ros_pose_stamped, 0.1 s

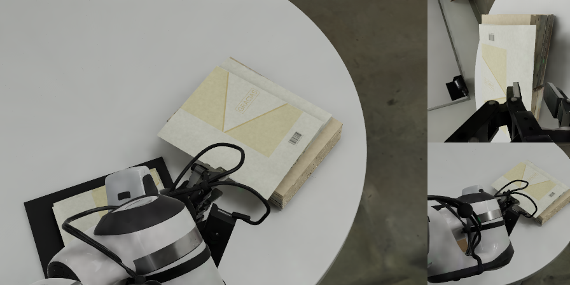R 530 119 95, 59 -62 -51, -35 37 -86, 33. Camera 1 217 1032, 54 -9 -84, -17 -98 0
pose: {position: {x: 0.5299, y: 0.1190, z: 0.0954}, orientation: {x: -0.322, y: 0.807, z: -0.460, w: 0.183}}
gripper: {position: 0.0330}

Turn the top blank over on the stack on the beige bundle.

pose: {position: {x: 0.5351, y: 0.1094, z: 0.0895}, orientation: {x: -0.331, y: 0.800, z: -0.462, w: 0.190}}
gripper: {position: 0.0331}
